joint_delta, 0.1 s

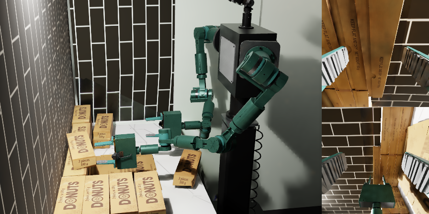R joints -90 104 38 -56 73 -71 25, 396 -57 196, 100 3 0, 0 0 -100, 80. L joints 56 99 -50 -44 -96 -51 -17, 633 178 183, 100 1 -3, 3 1 100, 80. Camera 523 1712 954, -10 -93 -34, -99 11 0

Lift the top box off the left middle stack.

L490498499511498507497500
